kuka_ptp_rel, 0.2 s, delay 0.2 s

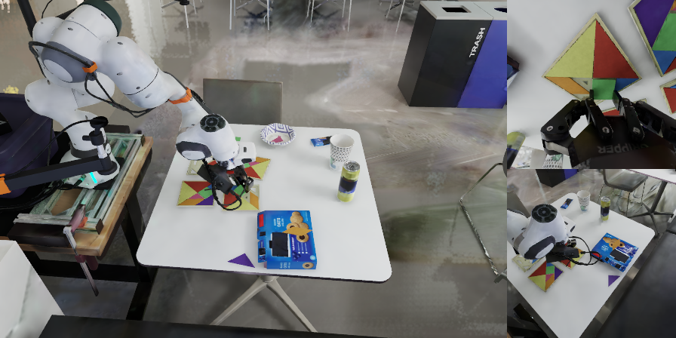R joints -54 34 40 -137 -18 170 -53, 535 -36 25, 21 26 -94, -76 65 0, 41. Camera 650 -979 920, -6 76 -65, 100 8 0

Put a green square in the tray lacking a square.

PTP_REL {A1 -0.39, A2 -0.22, A3 0.04, A4 -0.68, A5 0.04, A6 0.42, A7 -0.25}
GRIP(38.6)
